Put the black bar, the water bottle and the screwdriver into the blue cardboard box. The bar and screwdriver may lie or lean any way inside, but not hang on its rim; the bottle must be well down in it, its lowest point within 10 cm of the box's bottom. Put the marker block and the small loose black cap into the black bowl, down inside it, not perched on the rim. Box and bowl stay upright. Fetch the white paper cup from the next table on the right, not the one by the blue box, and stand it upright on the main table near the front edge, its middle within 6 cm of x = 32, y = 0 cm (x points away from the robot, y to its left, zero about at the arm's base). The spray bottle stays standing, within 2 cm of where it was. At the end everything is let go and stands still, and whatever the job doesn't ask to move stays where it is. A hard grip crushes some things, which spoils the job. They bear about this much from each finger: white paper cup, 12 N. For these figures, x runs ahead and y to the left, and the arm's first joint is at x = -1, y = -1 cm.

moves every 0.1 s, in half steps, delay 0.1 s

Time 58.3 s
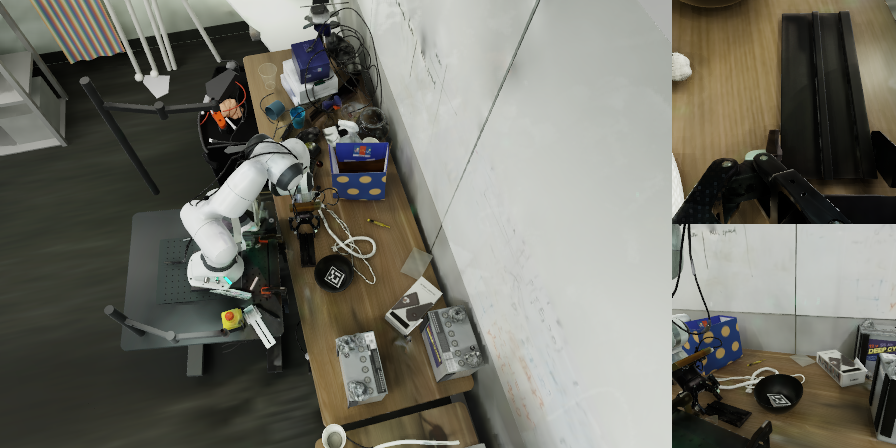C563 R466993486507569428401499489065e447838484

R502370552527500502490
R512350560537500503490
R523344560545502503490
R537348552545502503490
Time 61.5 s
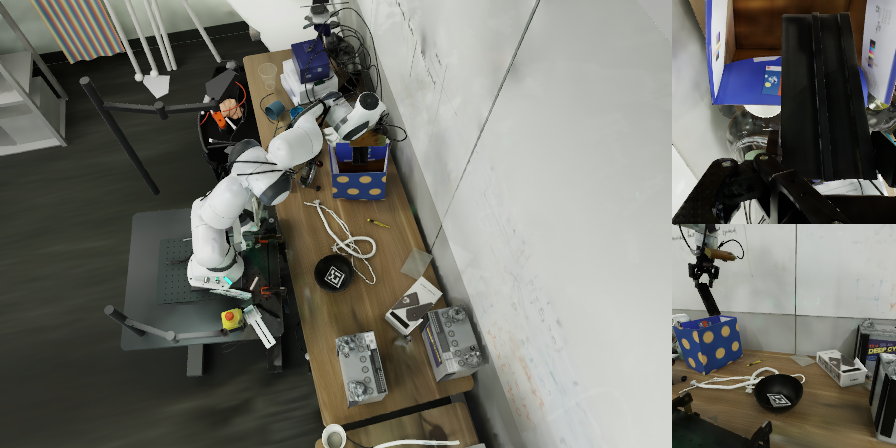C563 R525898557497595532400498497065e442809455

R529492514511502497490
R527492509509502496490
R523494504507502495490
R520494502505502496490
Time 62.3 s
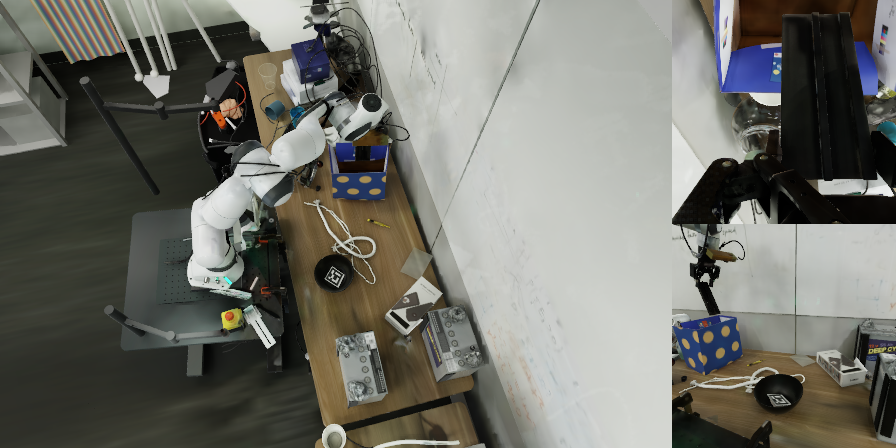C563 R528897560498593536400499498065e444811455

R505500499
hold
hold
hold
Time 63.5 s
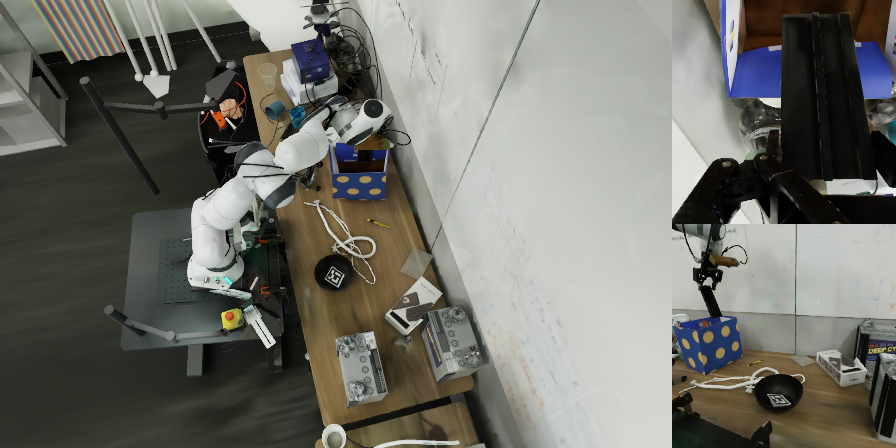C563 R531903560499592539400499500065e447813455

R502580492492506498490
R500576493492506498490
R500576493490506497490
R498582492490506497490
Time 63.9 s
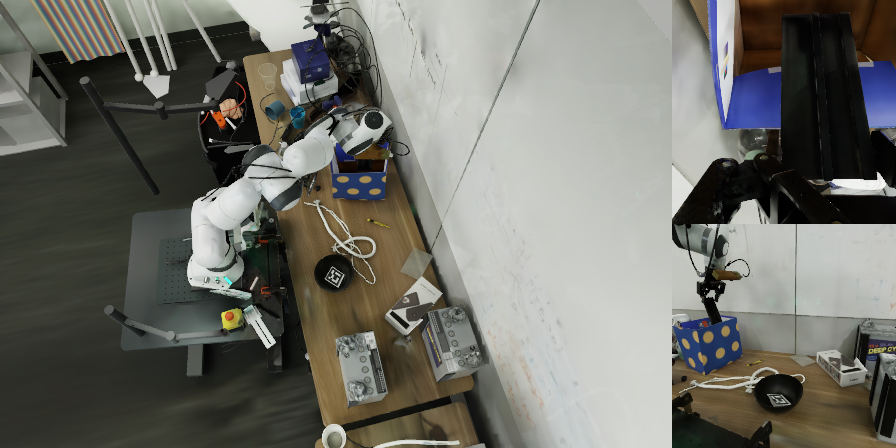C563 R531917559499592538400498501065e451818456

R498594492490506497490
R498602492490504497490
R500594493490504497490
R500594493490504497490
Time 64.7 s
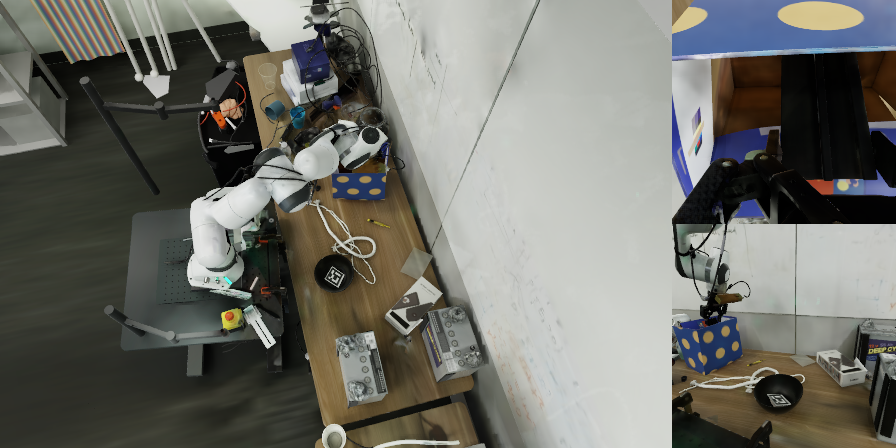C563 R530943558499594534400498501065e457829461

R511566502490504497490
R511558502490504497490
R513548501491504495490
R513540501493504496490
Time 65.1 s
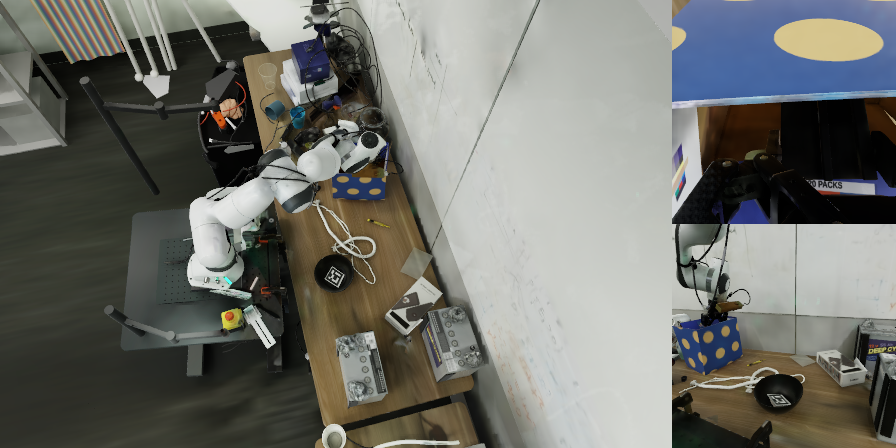C563 R530953558498595532400498502065e459834463

R512534500493504496490
R512528500493504496490
R510526499493504496490
R509524501493504496490
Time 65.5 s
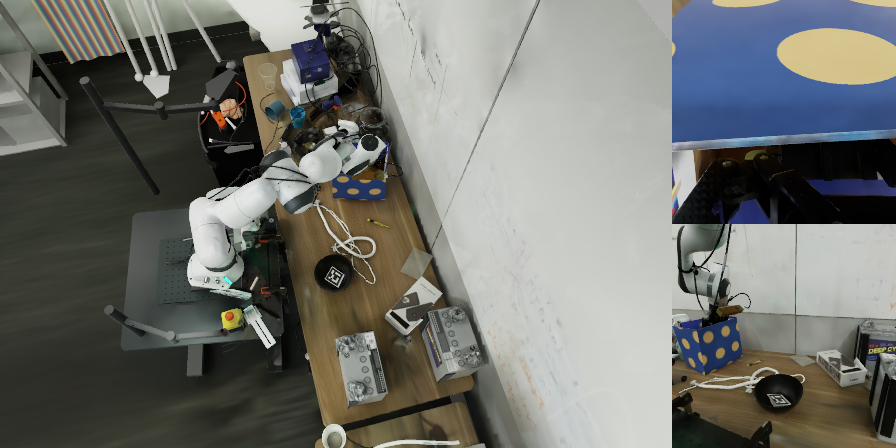C563 R530957558498595532400498502065e460837464

R509524501491504495490
R507522500491504495490
R508516498493504496514
R508512498493504496510
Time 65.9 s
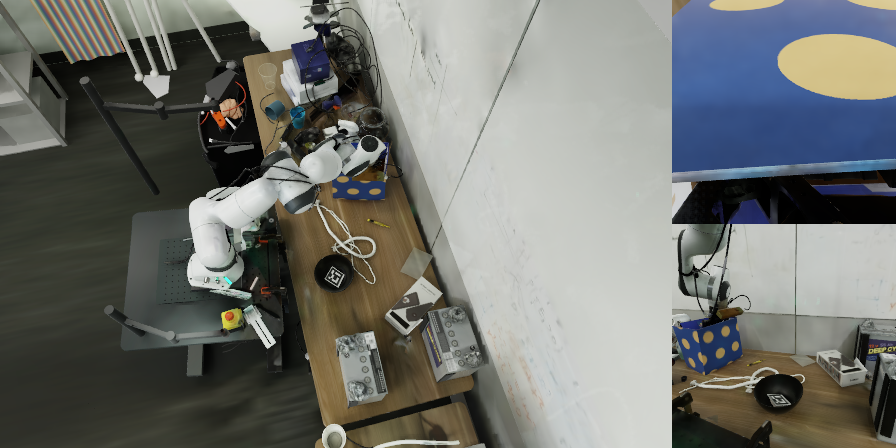C563 R530960558498595531400498502065e460839465

R511508497493504496510
R508506498493504496500
R506506497493504496500
R505508496493504496500
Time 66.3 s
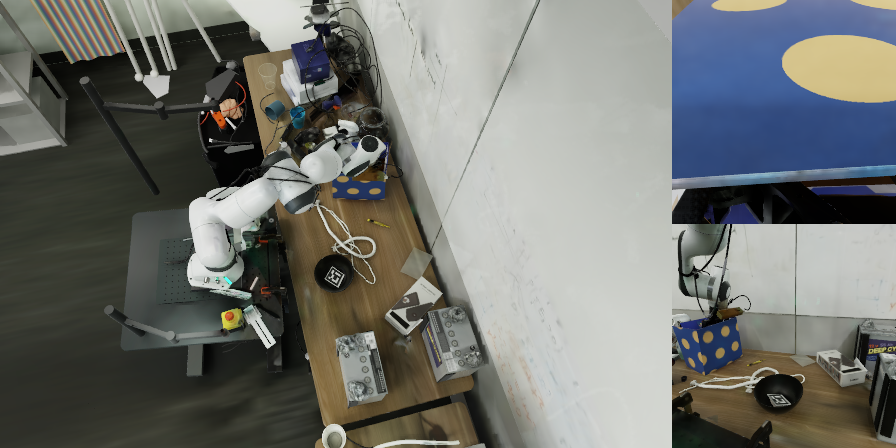C563 R530960558499595531400498502075e460839465

R504508498495504497500
R503504499
hold
hold
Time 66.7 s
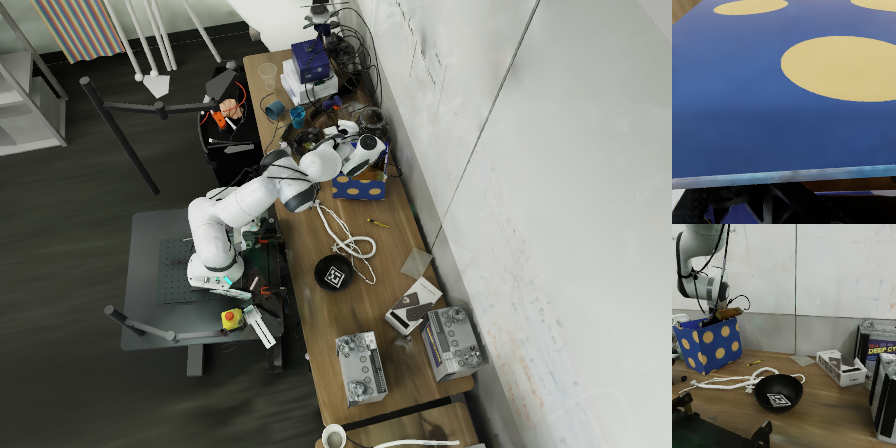C563 R531961558501596528400500504075e460839467

hold
hold
hold
hold
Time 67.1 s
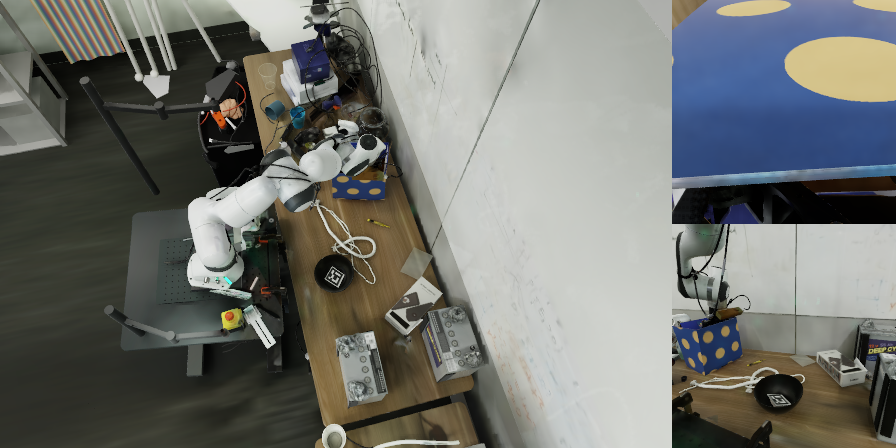C563 R531961558501596528400500504075e459839467

hold
R498468499
R498438499504500500500
R496392500506498501500
R492356498508498502500
R483342481509508505500
R474344462508516507500
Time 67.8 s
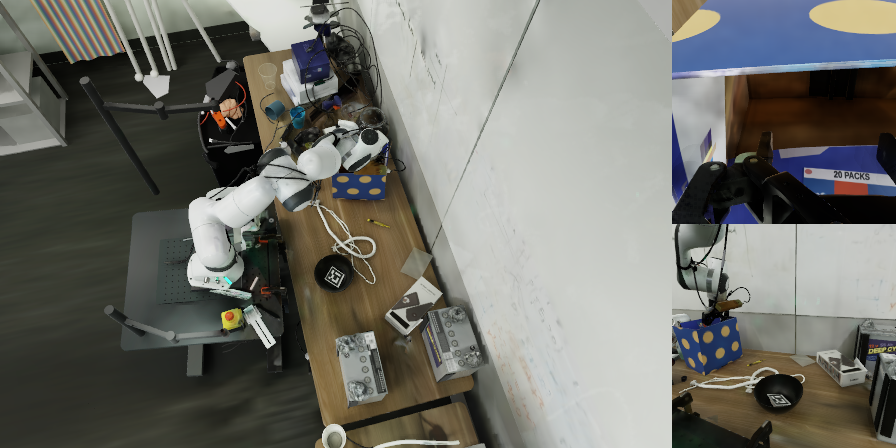C563 R536945561505594533400503505075e457832464

R465380441506530506500
R460416426505540507500
R459450419506546506500
R462470413505550503500
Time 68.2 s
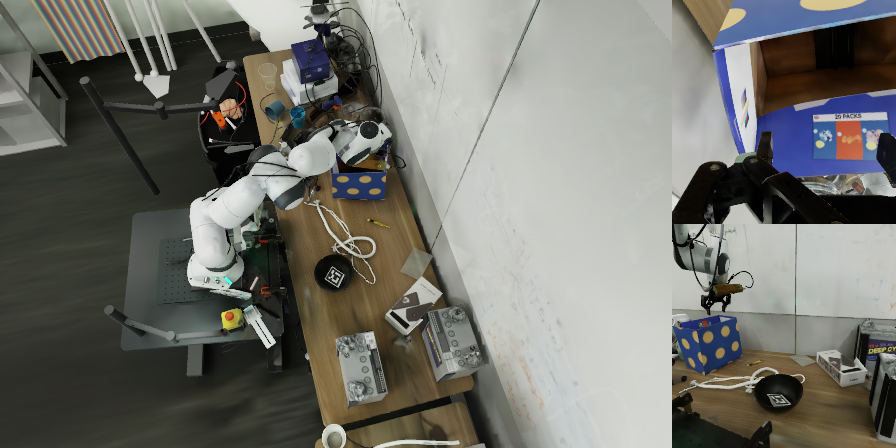C563 R536930556509593536402502520075e452822459

R467482405505552503500
R470486397503552502500
R471486391503554502500
R473488387504554500500
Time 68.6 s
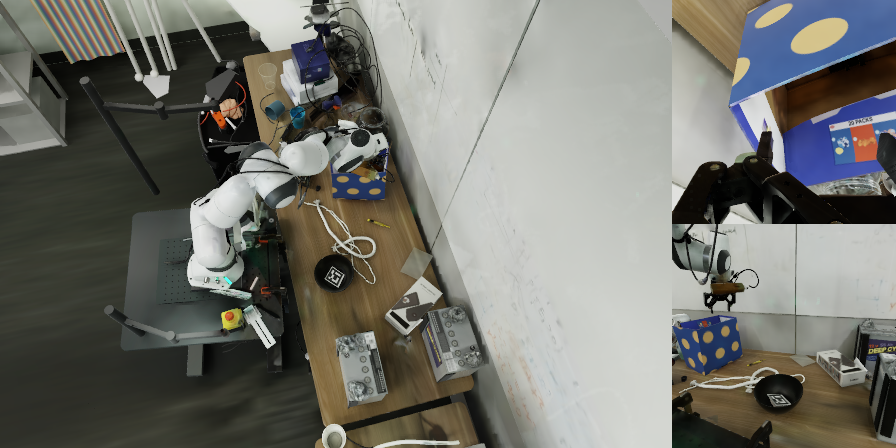C563 R536928546519592536411501545075e447814456

R472494384503554499467
R469500385503554499467
R469514394504554498470
R468524403505554496480
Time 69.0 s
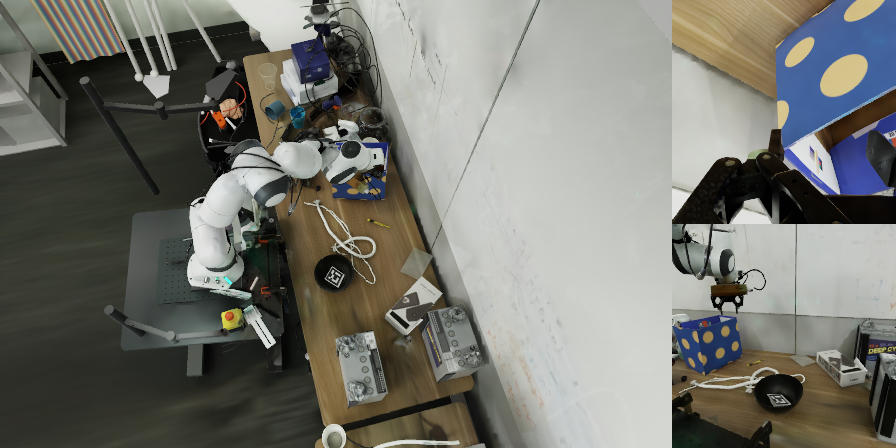C563 R537928531529590531426500568057e441808455

R467542416505554496489
R469554426506552494500
R472568440507552492500
R476580449505550491500
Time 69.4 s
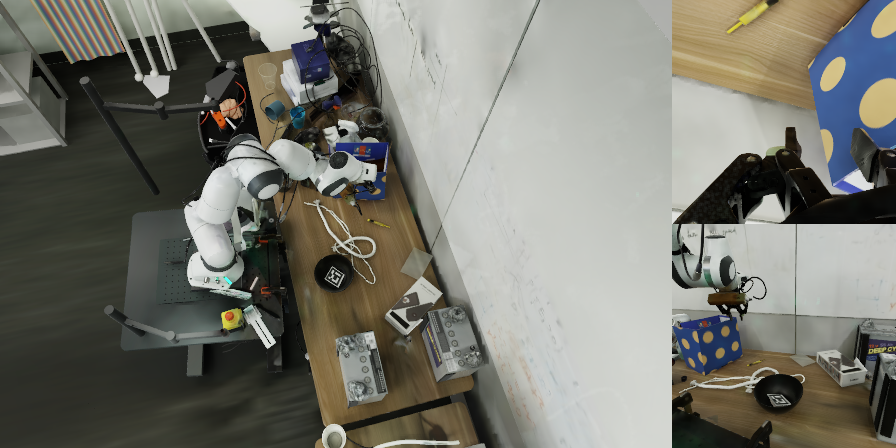C563 R536935519540588524448500585041e437808461

R481594461505550491500
R487602467504548489500
R492582474503538490500
R496586475501536491500
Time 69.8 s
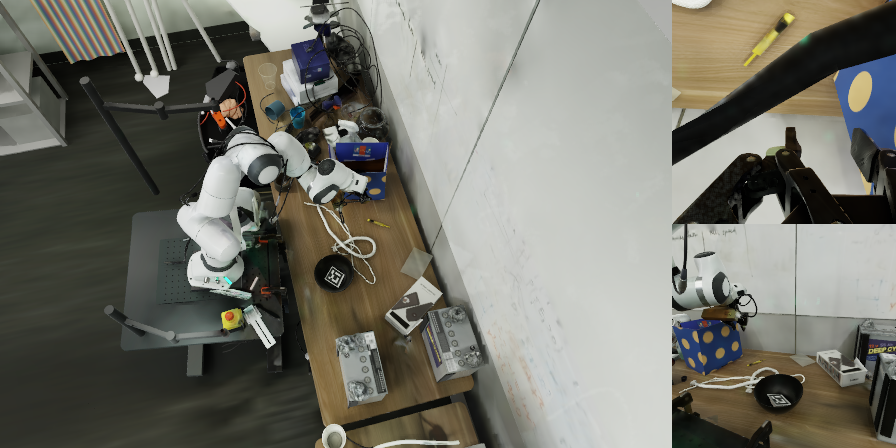C563 R533947515550585516470499595041e434814475

R503588471499538490500
R508576474499534490500
R510584478500534488500
R512590479500536488500
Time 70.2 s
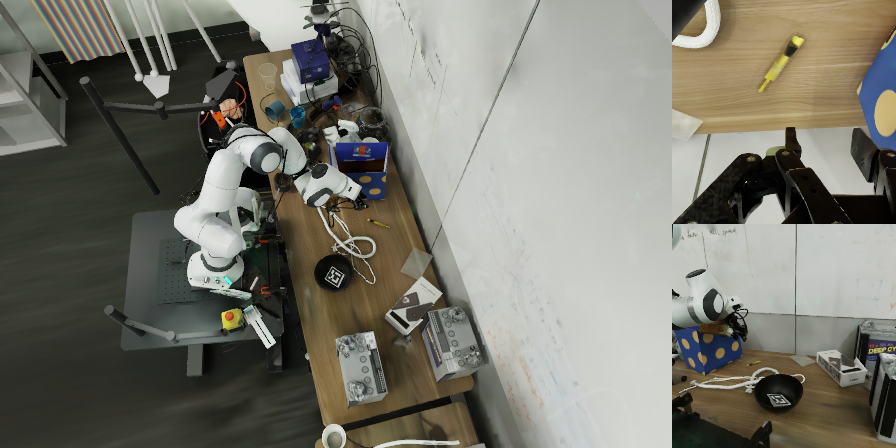C563 R532958513555583508487499599041e432824488

R514590476497534489500
R514570480498526492500
R517562482497518494500
R520552482498514496500
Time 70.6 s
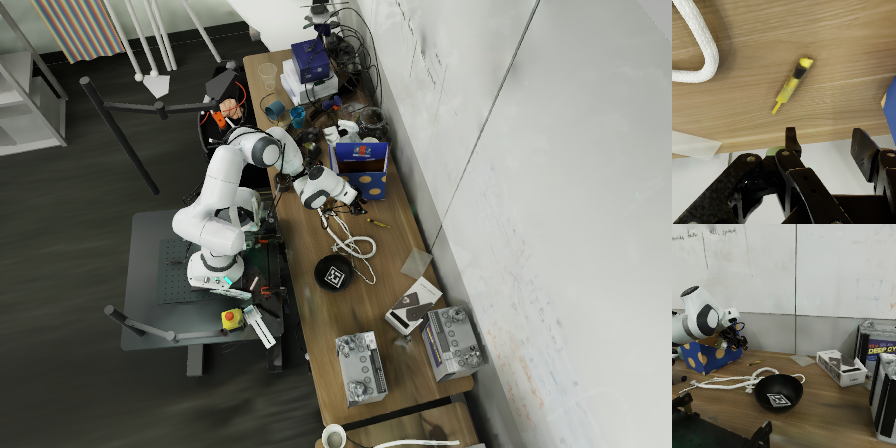C563 R532969512559580500501500600041e429837499

R522546478499512497500
R518542476498510499500
R515540479498508499500
R510536478498508499500
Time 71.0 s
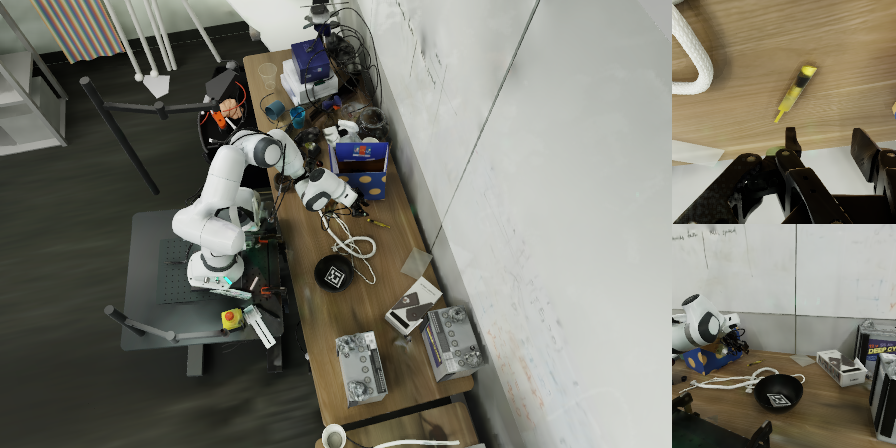C563 R535974512561579497505500600041e428844503

R510534478500508500500
R508532479499508502500
R508532479499508502500
R509528477499508502500
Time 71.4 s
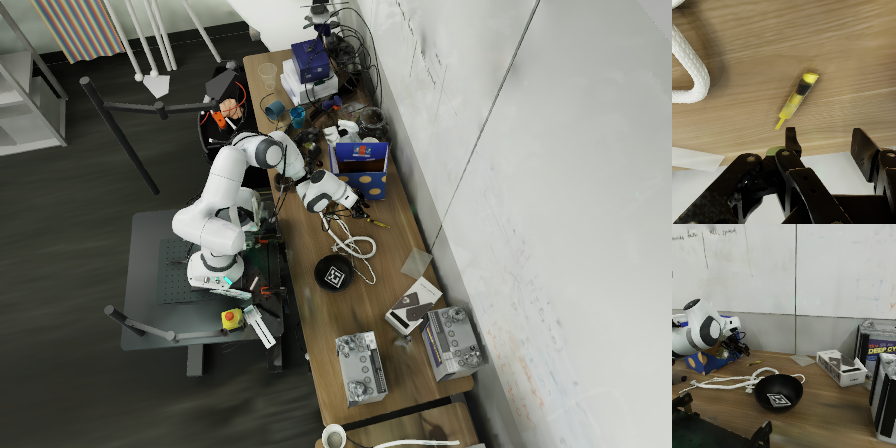C563 R536977512562579497506499600041e429848504

R506524478499508502500
R504520477499506502500
R501516478498506503500
R500514477498506503500
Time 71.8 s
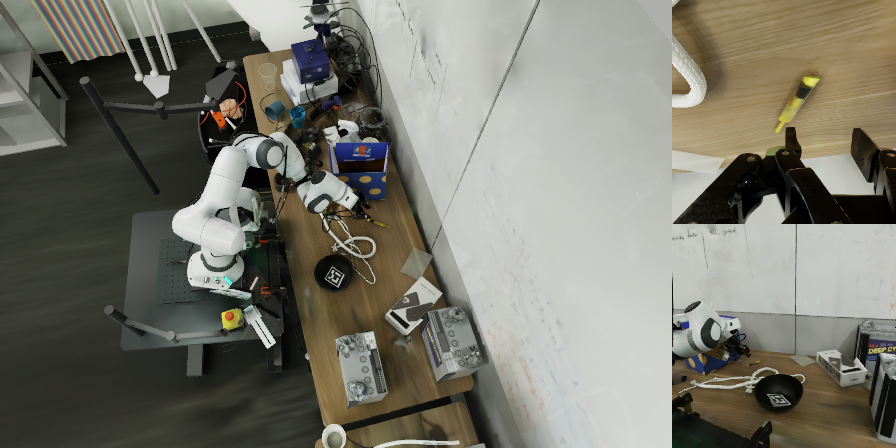C563 R537979512562578496507499600041e429850504

R500512477498506503500
R498514476498506503500
R498514480498504503500
R497510485
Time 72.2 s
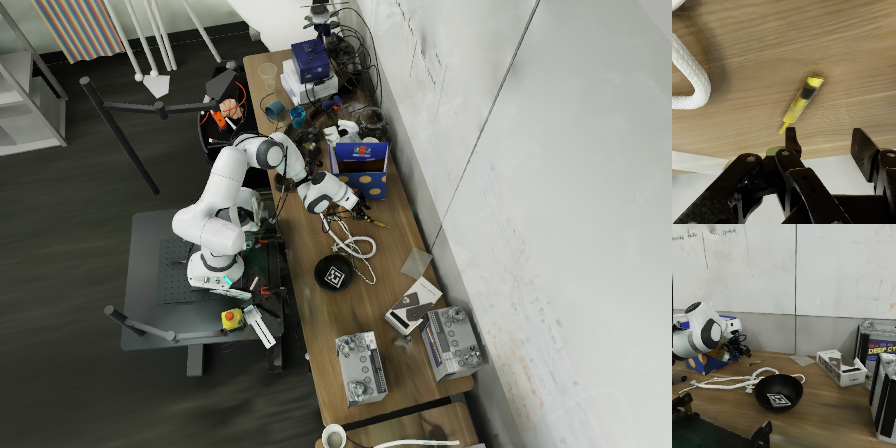C563 R537980510562578495509499600041e429850504

R498506492
hold
hold
hold
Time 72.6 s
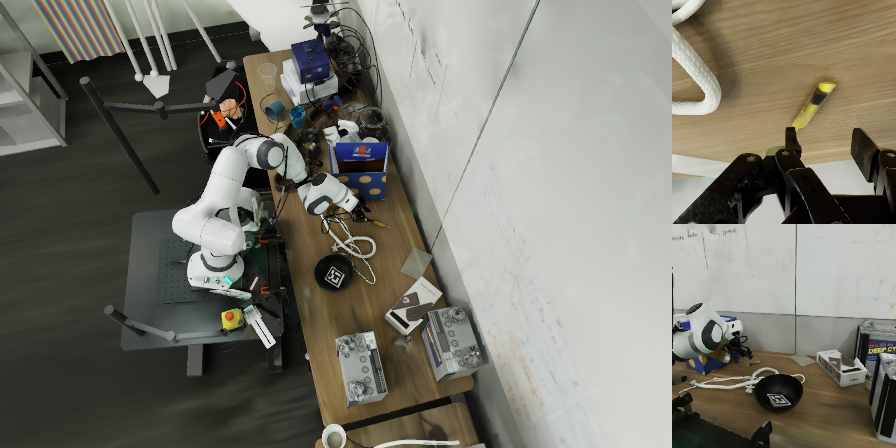C563 R537981508562579494510500600041e429851504

hold
hold
hold
hold
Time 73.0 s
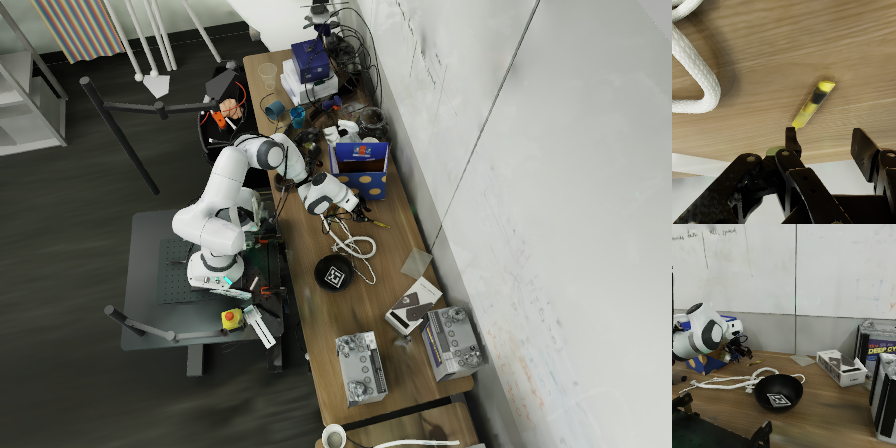C563 R537981509562579494509501600041e429851504

hold
hold
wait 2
R509516501
R515532502
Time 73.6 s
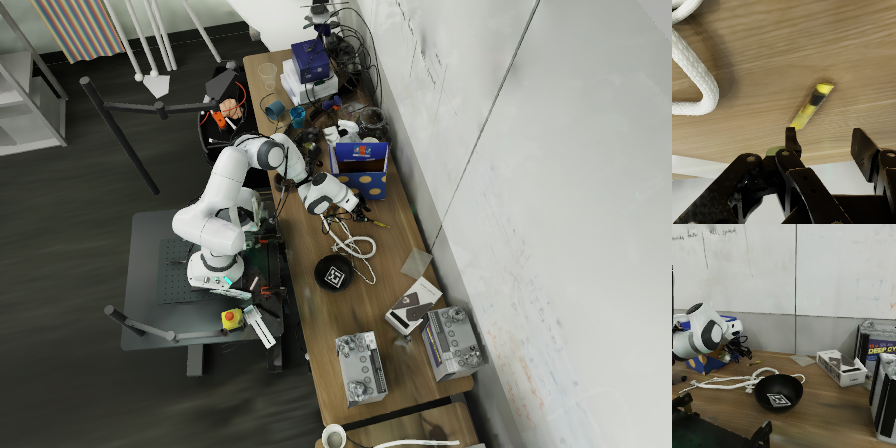C563 R537981509561579494509500600041e430851504

R518540501
R521546500
R521548500
R518548501
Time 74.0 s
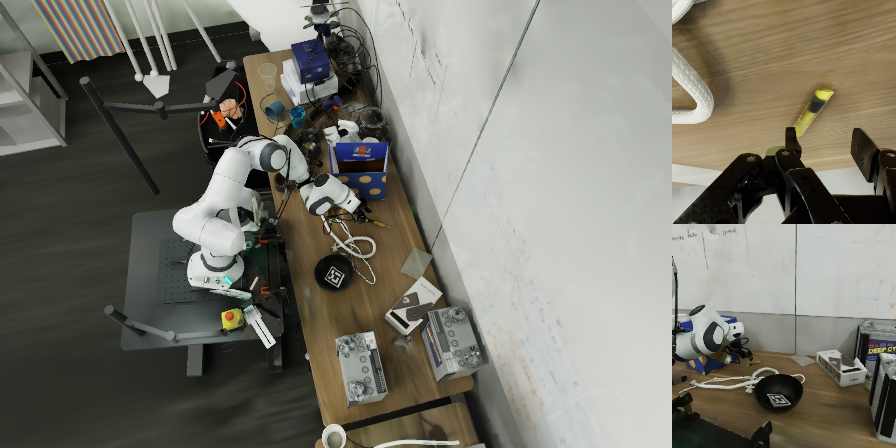C563 R538984509560580495510499600041e432853503

R515544502
R513538501499502497500
R511534502
R509532501
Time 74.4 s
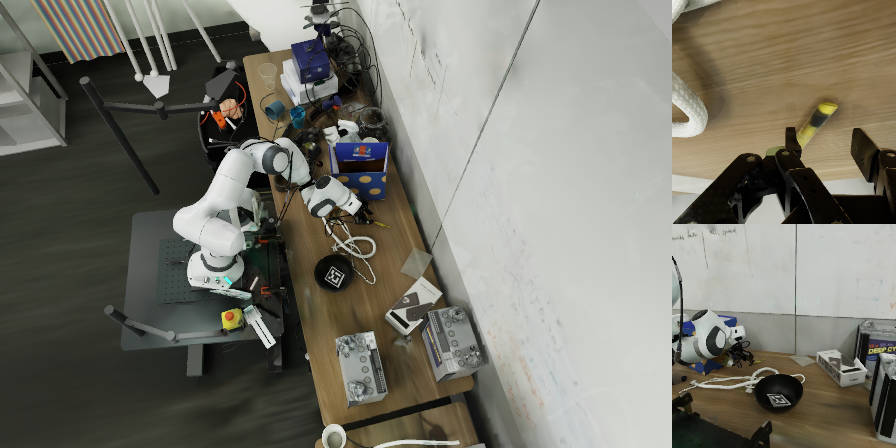C563 R539988509560580494509500600041e433858503

R508532502
R507532500
R505526499
R505522499
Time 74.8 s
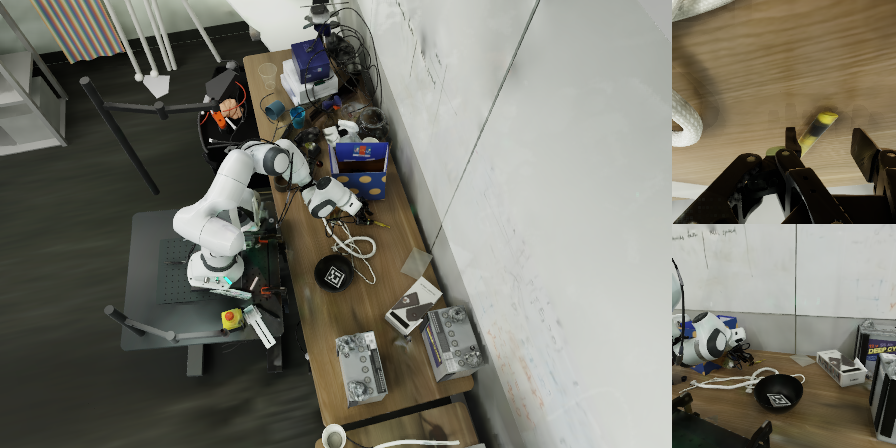C563 R540991509560580494509500600041e433860504

R505518499
R504514500
R504514500
R503514499
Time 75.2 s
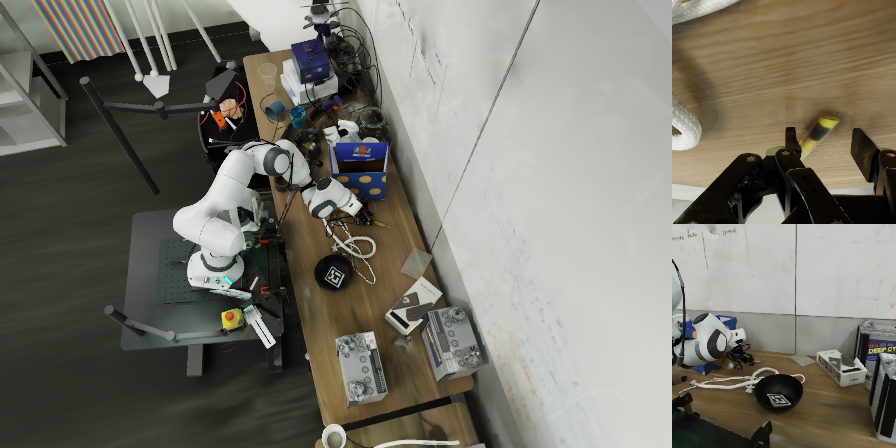C563 R540992509560580494509500600041e434861504

R504514498499502497460
R504510498499500497460
R504504500499500497461
R504498500499500497471
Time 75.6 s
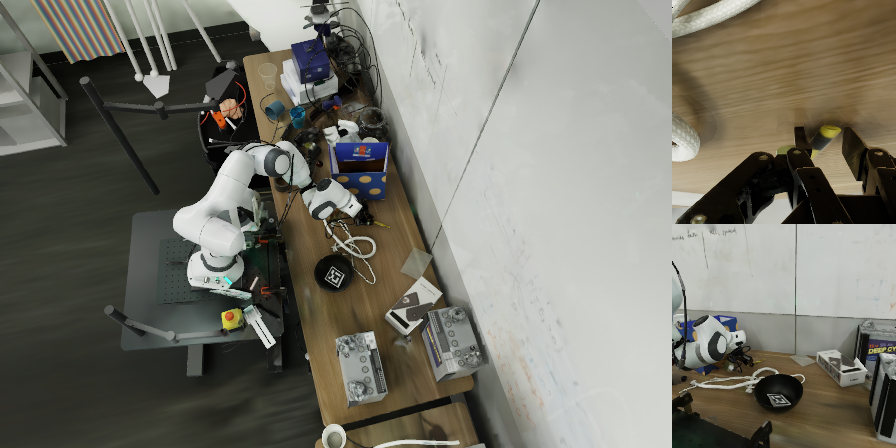C563 R540994509560579494510500599024e434863504

R501498503498498499480
R499500502498498499487
R497500501498498499487
R497500501498498499487
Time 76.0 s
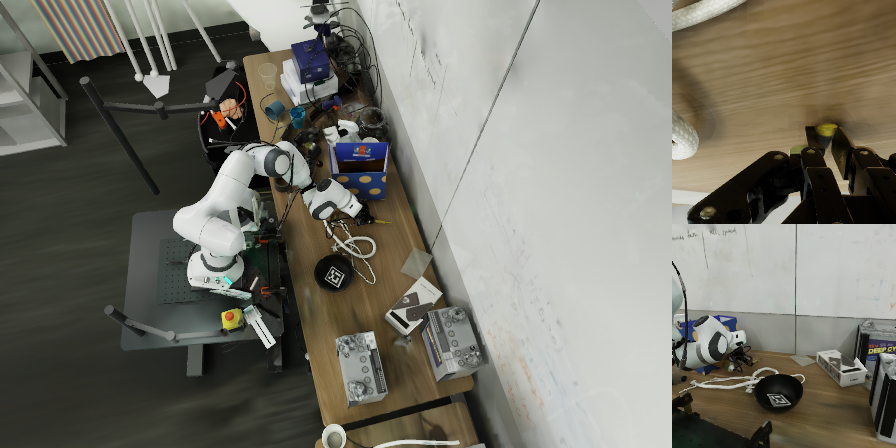C563 R541993509561579494510500599013e433864504

hold
hold
hold
hold
